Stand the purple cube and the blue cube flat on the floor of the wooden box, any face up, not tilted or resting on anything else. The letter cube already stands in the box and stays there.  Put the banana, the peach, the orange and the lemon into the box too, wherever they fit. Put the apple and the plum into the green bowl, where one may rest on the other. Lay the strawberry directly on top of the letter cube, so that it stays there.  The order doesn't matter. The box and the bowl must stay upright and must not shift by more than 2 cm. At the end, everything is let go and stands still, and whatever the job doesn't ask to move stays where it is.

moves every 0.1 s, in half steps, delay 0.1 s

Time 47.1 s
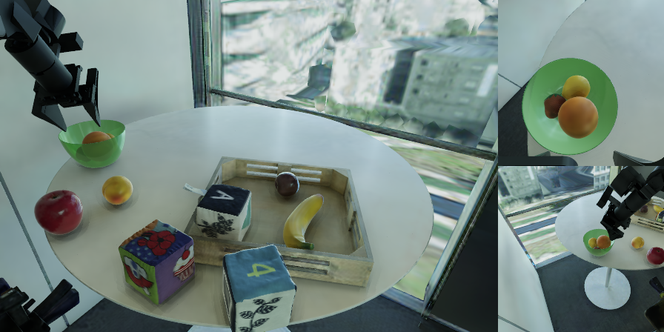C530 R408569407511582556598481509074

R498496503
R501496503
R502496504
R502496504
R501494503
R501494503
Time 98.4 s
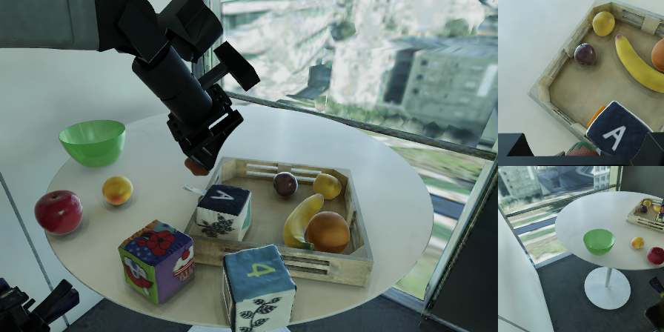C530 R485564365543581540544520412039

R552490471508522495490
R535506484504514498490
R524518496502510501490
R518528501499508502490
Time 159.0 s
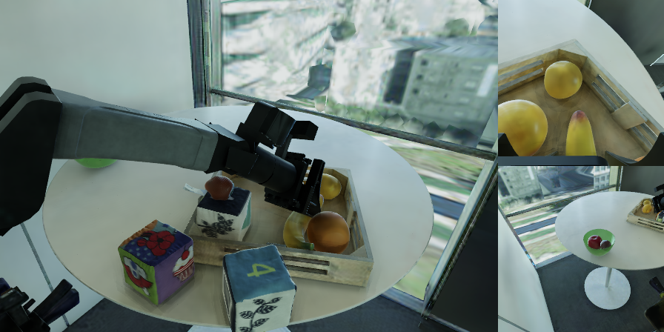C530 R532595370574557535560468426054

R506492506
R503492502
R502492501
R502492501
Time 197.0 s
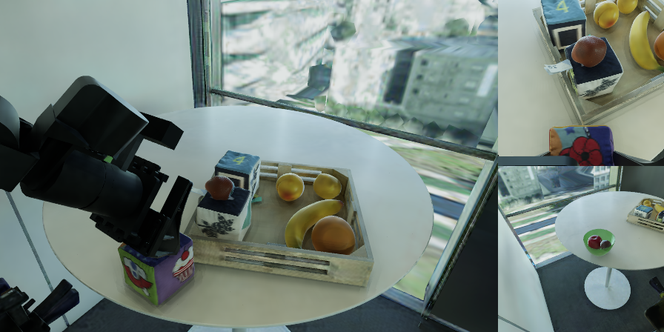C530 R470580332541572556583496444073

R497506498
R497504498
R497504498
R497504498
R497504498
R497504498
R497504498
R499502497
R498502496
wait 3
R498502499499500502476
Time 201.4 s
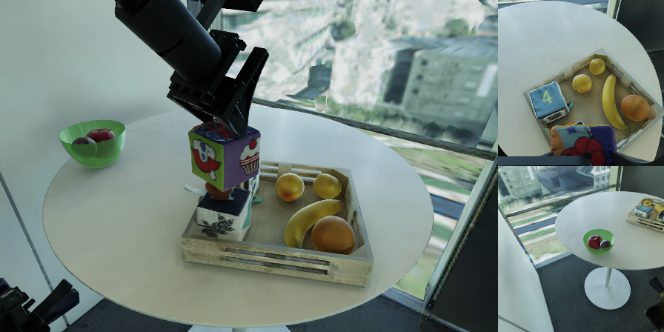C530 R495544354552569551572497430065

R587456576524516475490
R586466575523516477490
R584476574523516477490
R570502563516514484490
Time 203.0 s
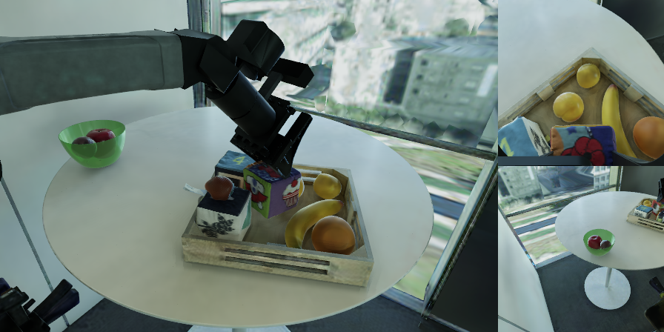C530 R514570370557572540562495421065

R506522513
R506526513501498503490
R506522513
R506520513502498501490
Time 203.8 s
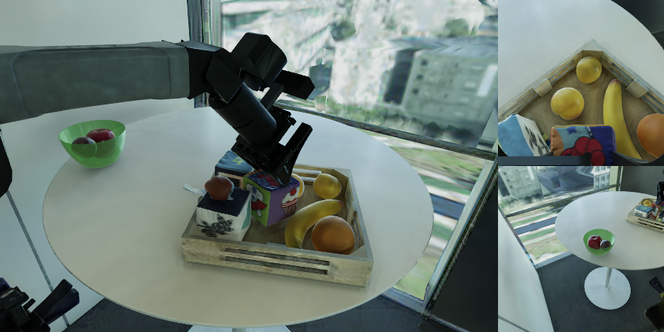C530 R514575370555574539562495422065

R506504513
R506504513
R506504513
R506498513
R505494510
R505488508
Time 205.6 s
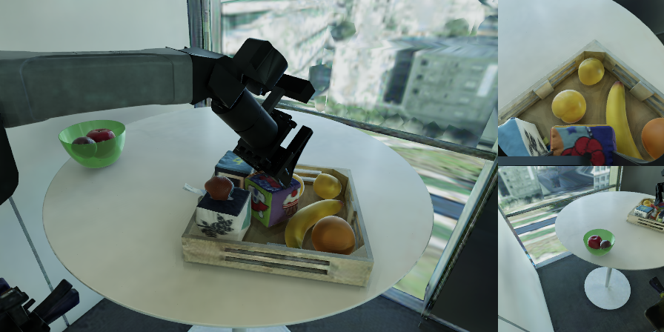C530 R515577371555573540562496422065

R499496497
hold
R498502496
R498502496
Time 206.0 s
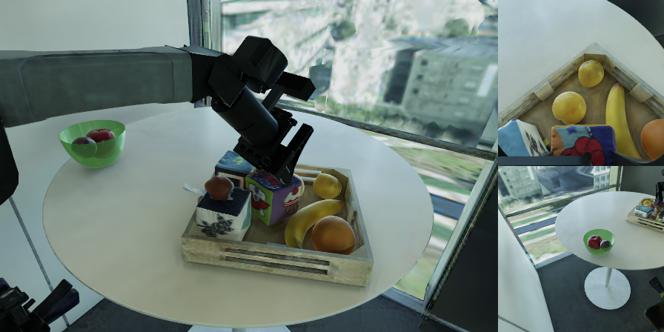C530 R515576372556573541562496422065

R498502496499500502514
R498502496499500502510
R498502496499500502508
R498502496
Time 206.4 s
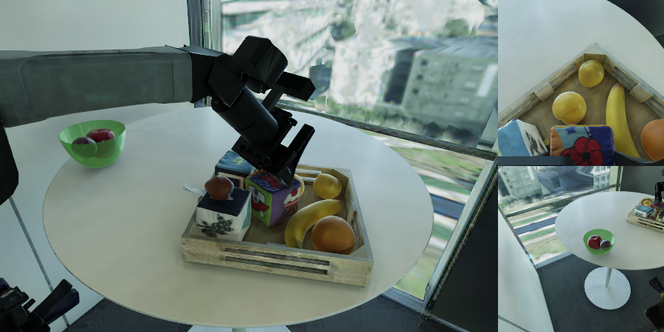C530 R515576372556573541562496422075

hold
hold
hold
hold
hold
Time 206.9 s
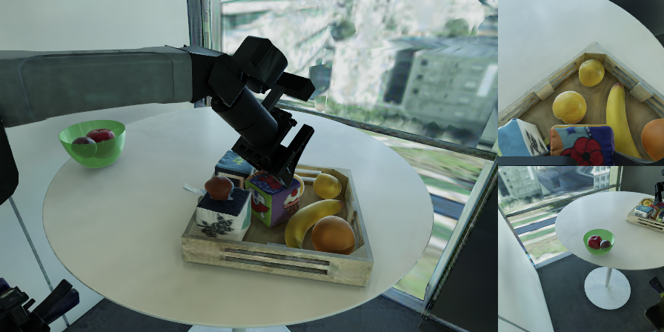C530 R515576372555573540562496422074

hold
hold
hold
R499500502500500500476
R500500500500500500476
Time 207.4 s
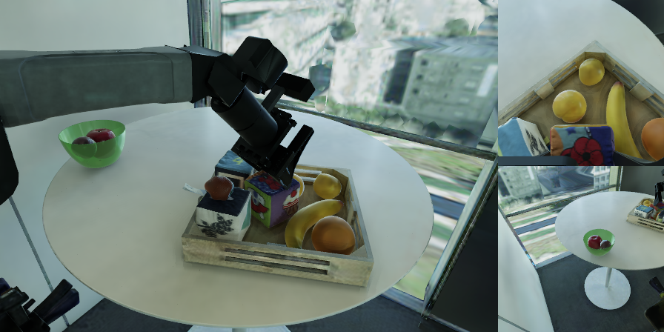C530 R514576372555573540562496422068

R500500500500500500487
R502500501500500500508
hold
R500500500
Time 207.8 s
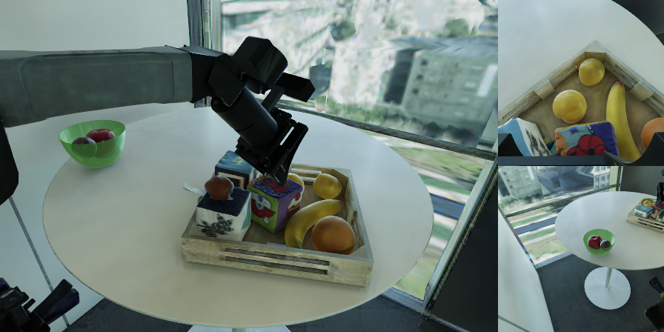C530 R514576371555573540562496422049

hold
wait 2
R500484500502500497524
R498468499503500495524
R496440495507500492514
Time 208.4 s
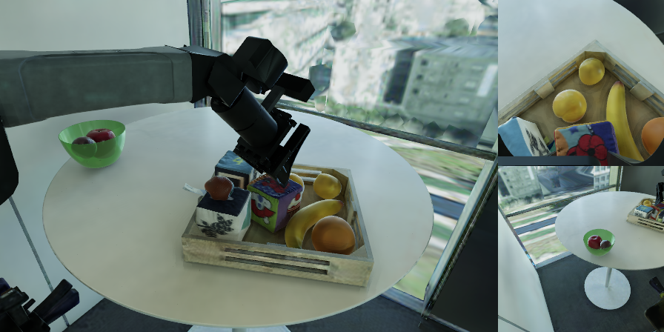C530 R514576371555573540562496422067

R492414490509500489500
R479398476509502489500
R469398463508502491500
R453424451502502497500
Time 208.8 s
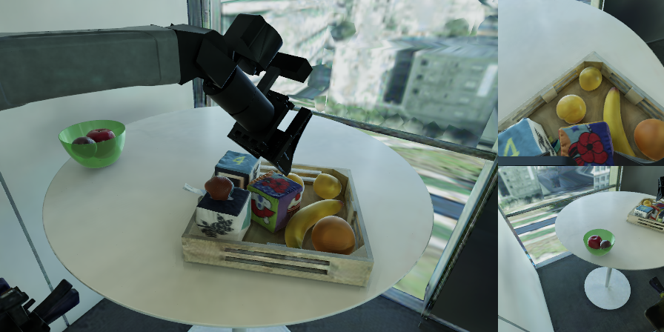C530 R512566370557570543562496422074

R446450447496502502500
R443474440494502506500
R440486436490502508500
R438492432490502508500
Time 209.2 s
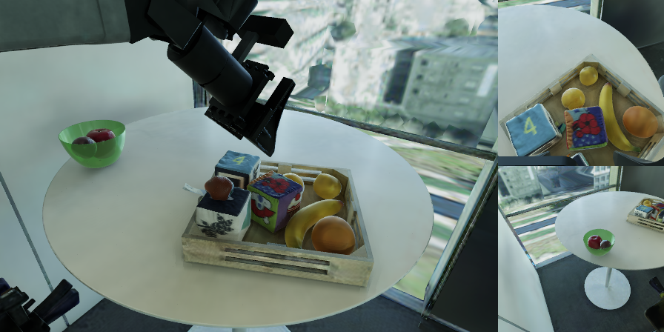C530 R504555362558569543562496422074

R440484433491502507500
R441480432493502503500
R445480437495502504500
R460488450
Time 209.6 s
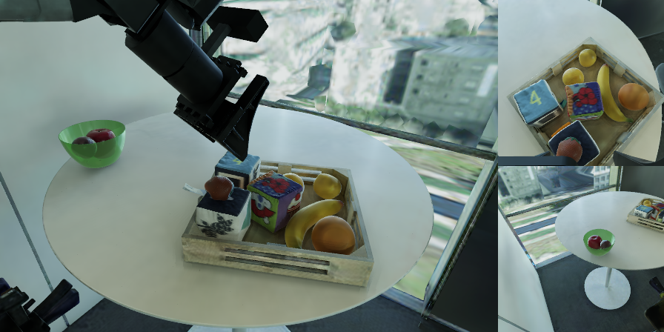C530 R493552353555573541562496422074

R469494458
R473502463
R472508465493502503500
R476502469
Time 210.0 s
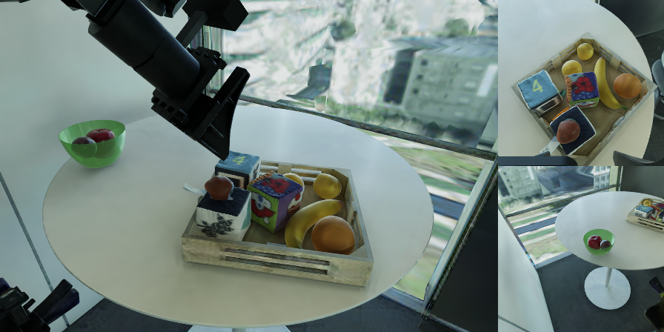C530 R488549348555573540562496421074

R481500473
R486502477
R486504477
R487506476
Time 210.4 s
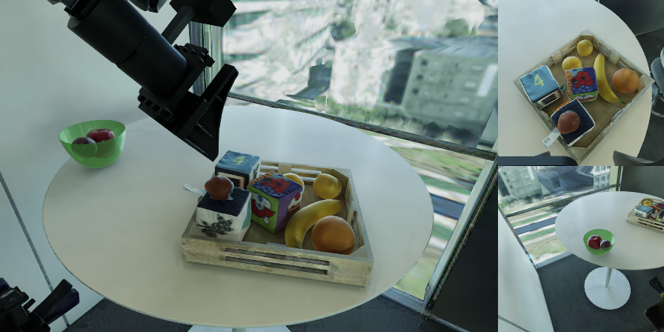C530 R485548345555573540562496421074

R487506476
R487504476
R492506481
R496508484
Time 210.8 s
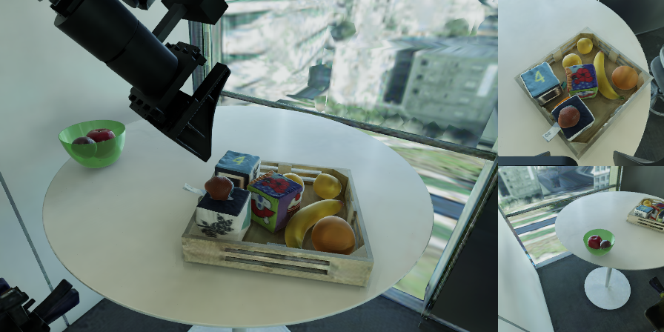C530 R483547343555573540562496421074

R499510486
R499512486
R501512487
R501512487
R502508489
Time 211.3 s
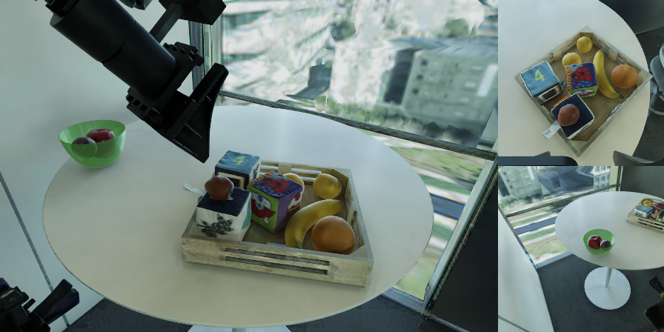C530 R482547343555574539561496421074

R500504493
hold
hold
hold
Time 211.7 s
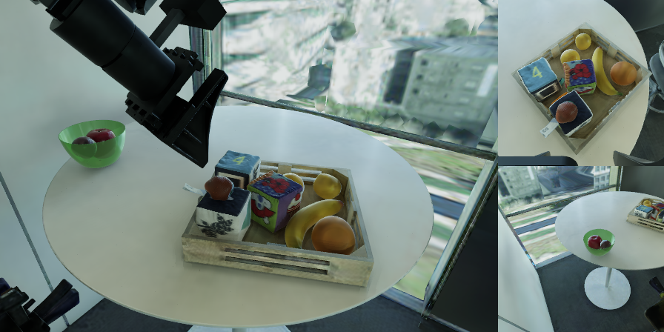C530 R482548342555574539561496421074

hold
hold
hold
hold
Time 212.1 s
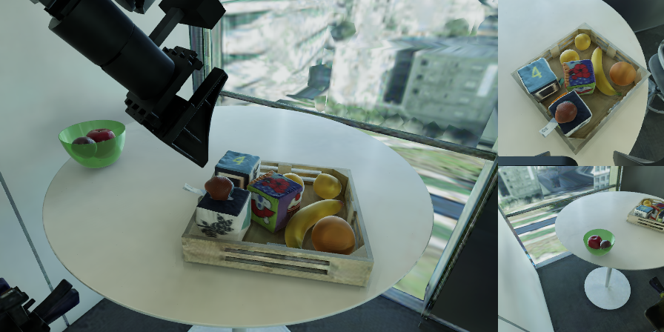C530 R482548341555574538561495421074

hold
hold
hold
hold
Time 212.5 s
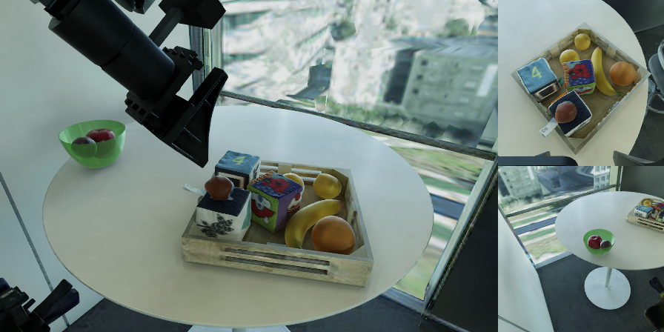C530 R482548341555574538561495421074

hold
hold
hold
hold
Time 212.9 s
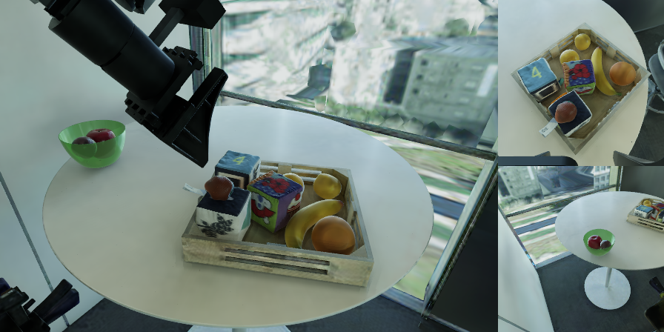C530 R482548341555574538561495421074

done
